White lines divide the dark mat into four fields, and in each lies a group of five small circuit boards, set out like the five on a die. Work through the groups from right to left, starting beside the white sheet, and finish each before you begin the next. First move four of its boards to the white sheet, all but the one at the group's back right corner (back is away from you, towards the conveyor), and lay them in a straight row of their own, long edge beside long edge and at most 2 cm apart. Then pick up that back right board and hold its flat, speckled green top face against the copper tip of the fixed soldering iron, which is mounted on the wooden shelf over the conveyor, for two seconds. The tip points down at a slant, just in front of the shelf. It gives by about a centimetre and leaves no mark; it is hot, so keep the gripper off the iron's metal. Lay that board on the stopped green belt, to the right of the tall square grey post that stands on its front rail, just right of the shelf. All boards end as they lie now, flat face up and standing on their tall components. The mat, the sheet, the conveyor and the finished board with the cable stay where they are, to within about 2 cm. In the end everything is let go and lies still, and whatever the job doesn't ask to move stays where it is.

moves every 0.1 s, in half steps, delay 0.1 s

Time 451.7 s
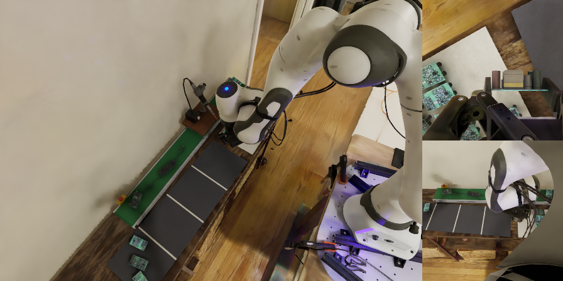C559 R528733387517598506411518458061e574575346

R485486490532530503490
R483486490532530503490
R481486489532528504490
R481486491532528504490
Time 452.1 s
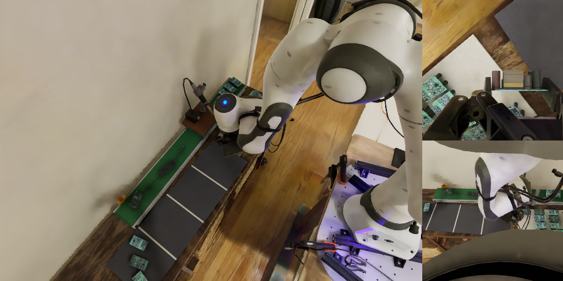C559 R526732383517597517405521476061e568573337

R481486491534528505490
R481488493534530505490
R479490493534528505490
R477494495534528505490
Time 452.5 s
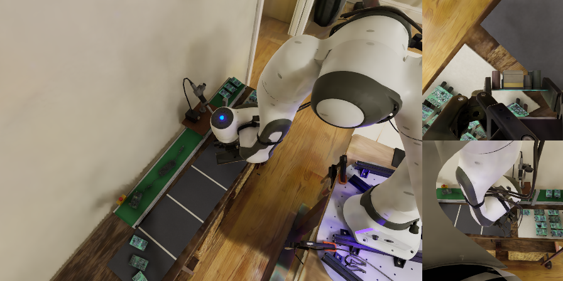C559 R524731379518594528402521495061e562573327

R474498496536528505490
R474502500538528503490
R474502500540526502490
R473502502542526500490
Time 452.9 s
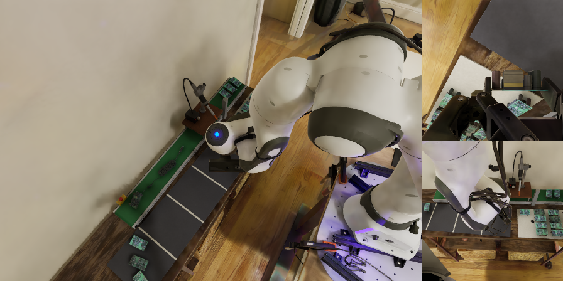C559 R523731375521590537402517513061e557575315

R467500505544526500490
R460498511546526501490
R456498512546526501490
R454498512548526501490
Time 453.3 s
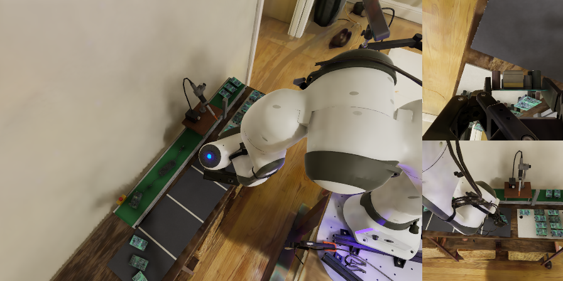C559 R522732371527583548406513530061e552579303

R452502507550526501490
R449504503553528499490
R446516496545520498490
R442526494535512499490
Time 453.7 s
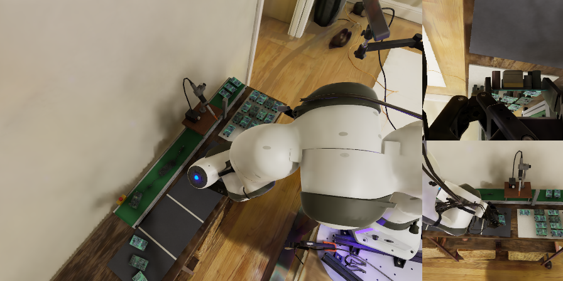C559 R521732369536572559412506546061e549586293

R446526498524506499490
R456528508518502501490
R464526511512502502490
R470520510510500501490
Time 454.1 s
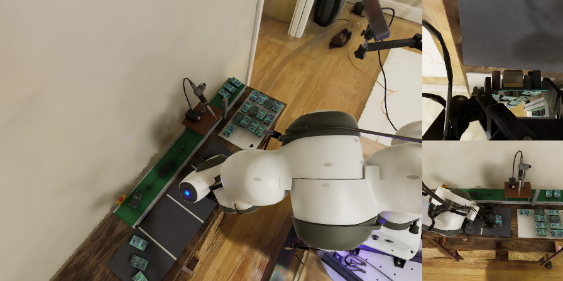C559 R517737367539567564413502550061e546595288

R471518508508500501490
R471518506508500501490
R469514506508500501490
R471516506508500501490
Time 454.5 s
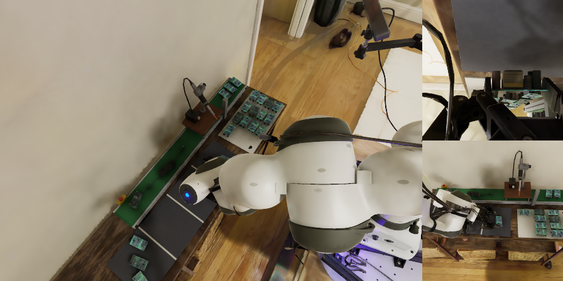C559 R517740367539566565413502550061e545598288

R471514506506500501490
R475514503506500501490e494528497
R478514501506500503490
R477510503506500503490
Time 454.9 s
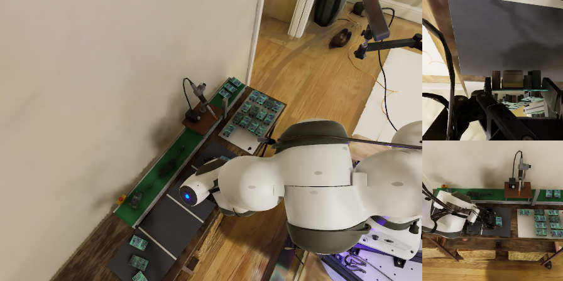C559 R517742367539566565414502550061e545600288

R475506507506500503490
R473502508506500501490
R471502508506498501490
R471502508506498501490
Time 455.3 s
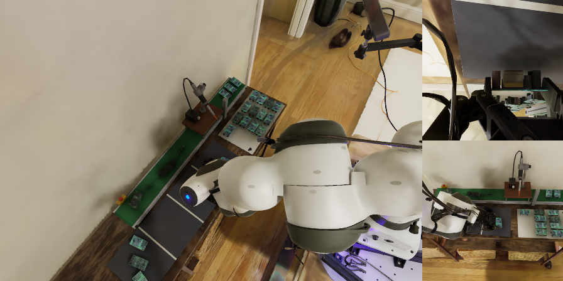C559 R518742367539566564414502551061e545600288

R473500508506498501490
R477500507506498501490
R485500506
R493500505
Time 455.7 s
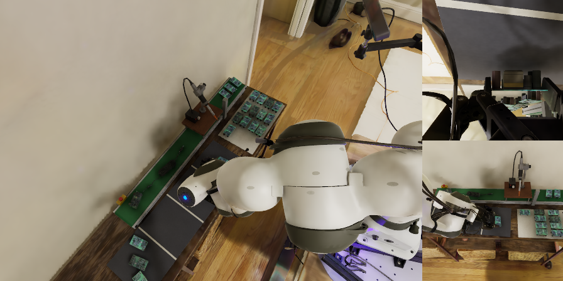C559 R514743367538565565413501550061e544601288

R497498504
R502496502
R502494502
R502494500
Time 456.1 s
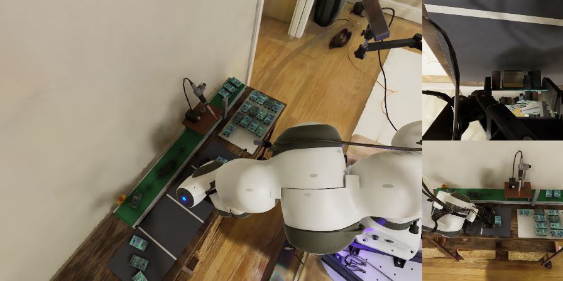C559 R514743368538564566413500550061e544603288

R500494498
R501496496
R503498496
R505498497
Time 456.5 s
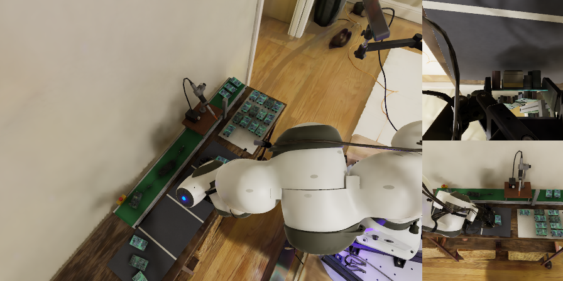C559 R513743368538564567413500550061e544603288

R506498499
R506500499
R506500499
R506500499
R504500499
hold
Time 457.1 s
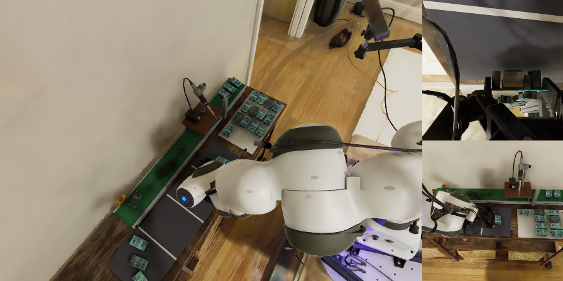C559 R514743368538564567413500550061e544602287

hold
hold
hold
R500498498500500500527
R500498498500500500527
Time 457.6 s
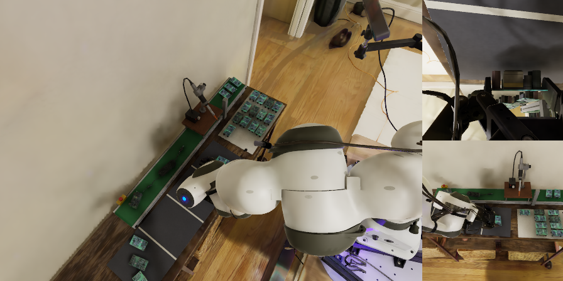C559 R514743368538564567413500550061e544602287

R500498498500500500527
R500498500500500500519
R500500500500502500506
hold
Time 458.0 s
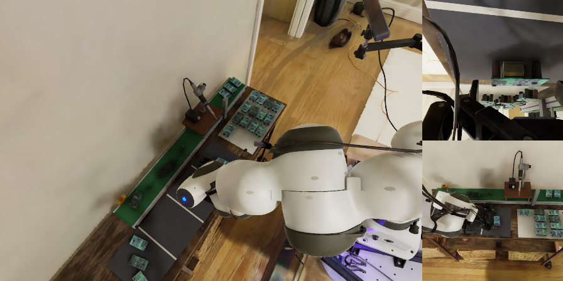C559 R514743368538564567413500550088e544602287

hold
hold
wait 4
R498502498485500508500
R496504497471500516500
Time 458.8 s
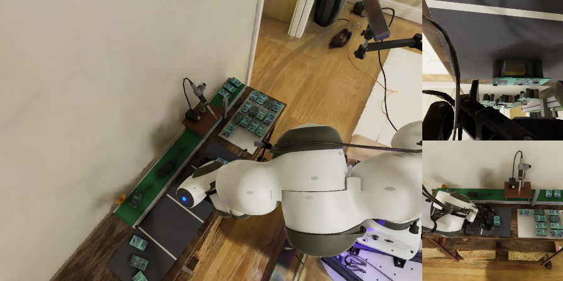C559 R514743368539564566414500551088e544601288

R497506495458500524500
R503502494450500525500
R507500491446500527500
R506498485444498526500
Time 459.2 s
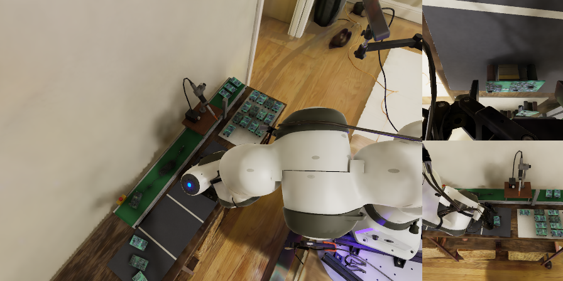C559 R513744369531577556414498551088e545597295

R503500482443498528500
R501502480445498529500
R499504482447496529500
R497504481449496529500
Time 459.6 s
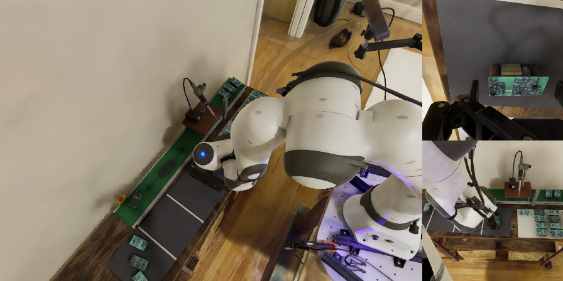C559 R514746368520592533415500552088e549588313

R494500485462496523500
R493496489478496515500
R492492489489496508500
R490494482495496505500
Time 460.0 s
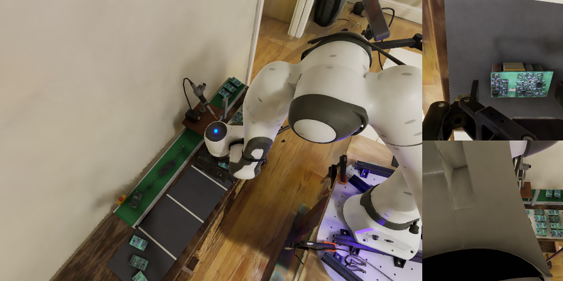C559 R515747368511598517415501552088e555585329

R489494480497496504500
R492494485497496504500
R495492491
R500492498
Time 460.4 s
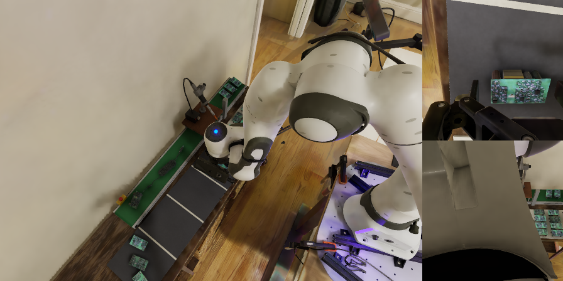C559 R513747366510598515414501551088e555585329

R502494502
R502498502
hold
R501502504
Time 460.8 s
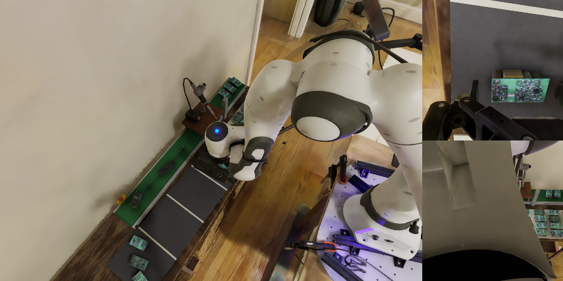C559 R513746365509598515414500551088e556584329

R501502504
R499502504
R499502504
R499502504
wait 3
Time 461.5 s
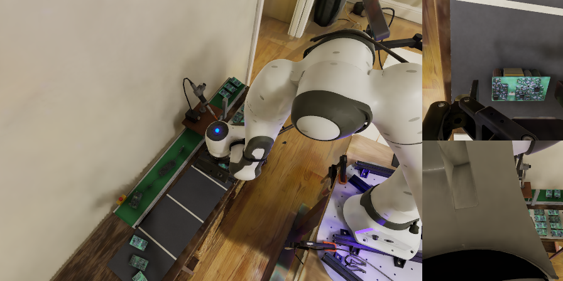C559 R513746366509598515414500551088e556584329

hold
hold
R498502500500500500460
R498502500500500500460
R498502500500500500460
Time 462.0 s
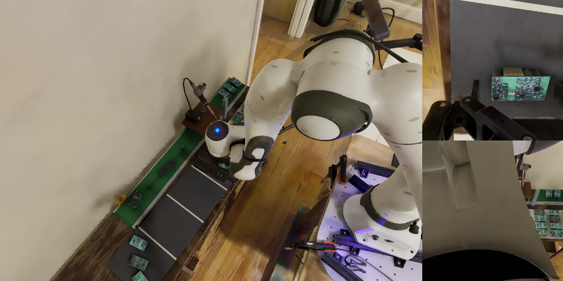C559 R513746366509598515414500551077e556584329

R498502500500500500460
R500502500500500500460
R500502500500500500460
R500502500500500500460
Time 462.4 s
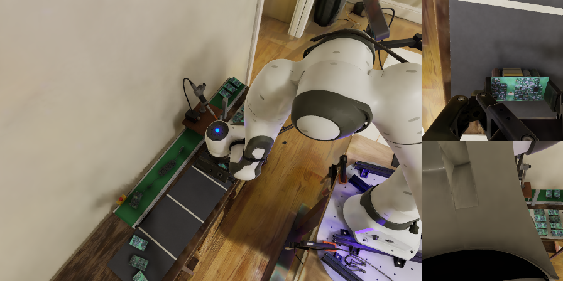C559 R513746366509598515414500551061e556584329

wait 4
R505480497
R509458495
R510432503500498500490
R513408510500496500490
R519410523500480498490
R528422530498464498490
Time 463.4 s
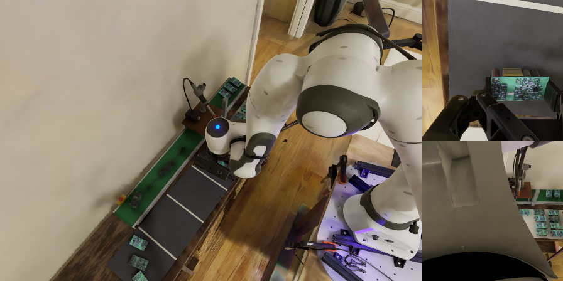C559 R512741368507598516413499549061e558580329

R532442533499454496490
R534460533499448496490
R532472531500446498490
R526476528500446500490
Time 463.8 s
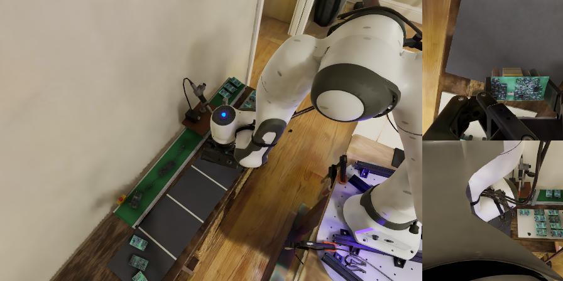C559 R516733375505598517403500525061e564574333

R525478526500446500490
R522478527500444500490
R522476529500444500490
R522476529500444502490
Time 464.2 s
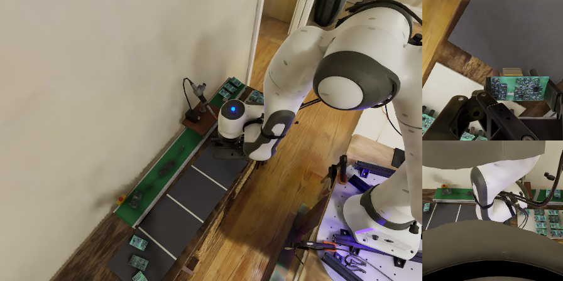C559 R518733379501598518400501500061e567574337

R524476530500446502490
R524476530500446500490
R524478530500446500490
R522478529500444500490
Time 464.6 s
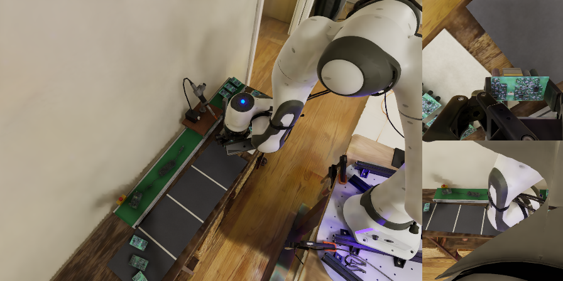C559 R521732385495599517404500472061e572574344

R520478531500444500490
R520480533500444500490
R517482537502444502490
R514484540502444502490
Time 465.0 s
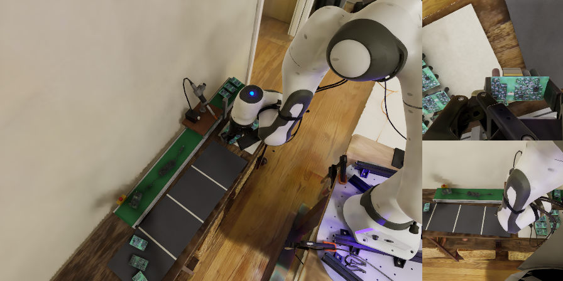C559 R525731389491599513416500446061e579574351

R514488542502444502490
R512494544502444500490
R518510555502456500490
R523526566502468498490
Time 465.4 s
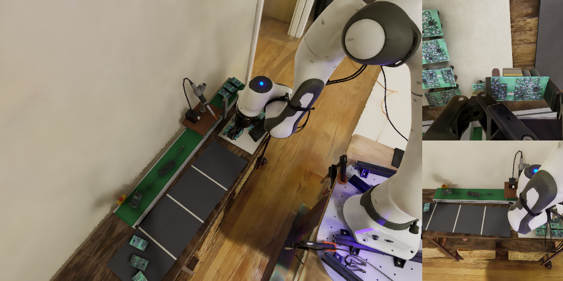C559 R528729395486599510434499424061e588574358

R515528553502482498490
R505546535500490498490
R495554520
R490558511
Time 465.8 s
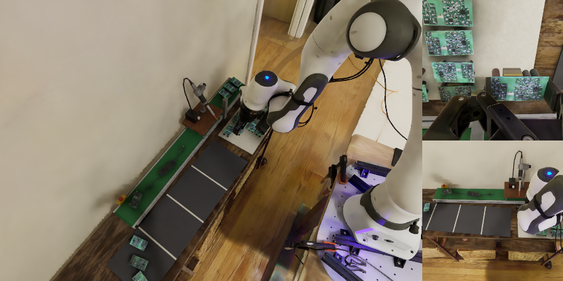C559 R532732402485598509442499419061e594578363

R490544511
R492540513
R492534513
R492528513
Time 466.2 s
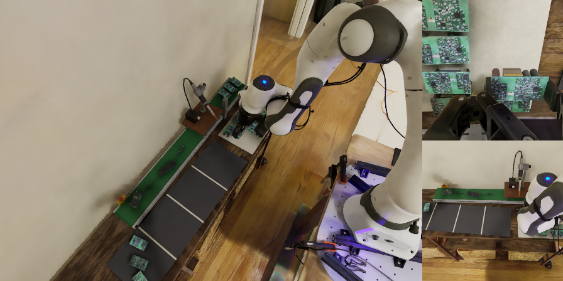C559 R532739402486599508442498418061e593583366

R492526511
R492526511
R492522511
R492520511
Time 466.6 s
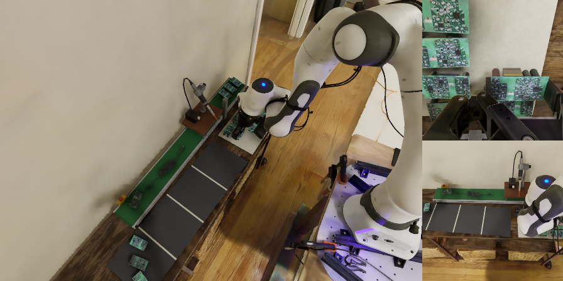C559 R532742402486599508443498418061e591586367

R492520513
R492518511
R495518509
R495514509
